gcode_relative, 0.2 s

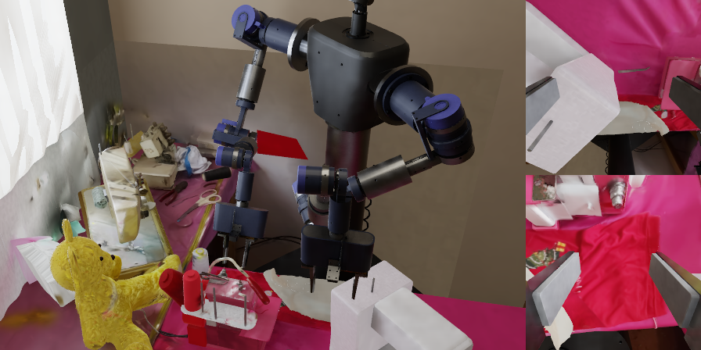R 435 74 123, 38 33 -86, 64 -77 -1, 55. L 410 486 334, 0 1 -100, 69 -73 -1, 90. Camera 1116 1241 1359, -46 -69 -56, -83 56 0

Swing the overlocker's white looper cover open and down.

T1 G91 G1 X5.4 Y34.1 Z-28.3 A2.2 B-3.8 C1.4 S29.9
